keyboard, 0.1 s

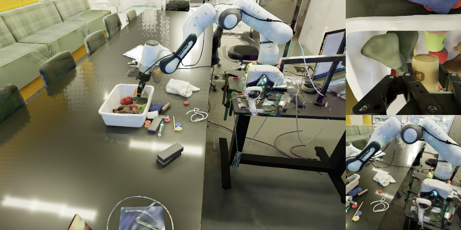R -207 719 1256, -29 95 7, -13 3 -99, 41. Camera 833, 0 58 82, 100 0 0

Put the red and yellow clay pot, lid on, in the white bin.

> a1 f10 x40
